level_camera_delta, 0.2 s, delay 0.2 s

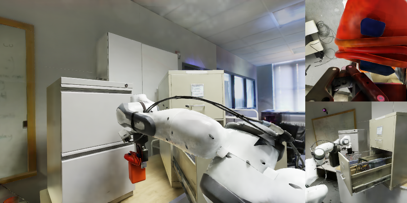R -60 298 748, 3 100 9, -34 -7 94, 58. Camera 555, 0 -2 100, 100 3 0

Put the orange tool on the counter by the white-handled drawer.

R473569498498502499459
